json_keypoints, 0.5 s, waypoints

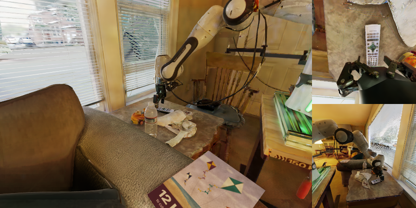R 713 11 39, 4 0 -100, -9 100 0, 88. Camera 222 794 458, 51 -76 -40, -83 -56 1
{"arm": {"points": [708.7, 10.7, 159.2, 717.9, -43.1, 39.5, 708.7, 64.3, 39.0]}}

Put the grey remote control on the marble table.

{"arm": {"points": [696.8, 11.5, 243.7, 700.7, -42.1, 123.6, 692.3, 65.6, 123.8]}}
